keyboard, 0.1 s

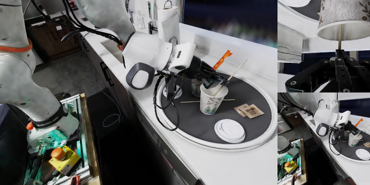R 239 323 358, 87 49 -11, 12 2 99, 4. Camera 490, -10 67 73, 99 15 0

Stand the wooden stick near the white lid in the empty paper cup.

> x4
